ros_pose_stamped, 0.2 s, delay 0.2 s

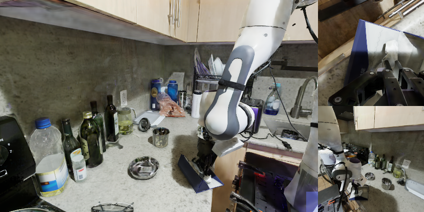R 333 42 24, -3 8 -100, 40 91 6, 11. Camera 220 578 485, 50 -81 -31, -85 -53 2
pose: {position: {x: 0.3325, y: 0.0421, z: 0.0245}, orientation: {x: -0.206, y: -0.978, z: -0.036, w: 0.021}}
gripper: {position: 0.0106}

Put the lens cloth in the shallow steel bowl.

pose: {position: {x: 0.3496, y: 0.0481, z: 0.1117}, orientation: {x: -0.180, y: -0.983, z: -0.038, w: 0.016}}
gripper: {position: 0.0000}
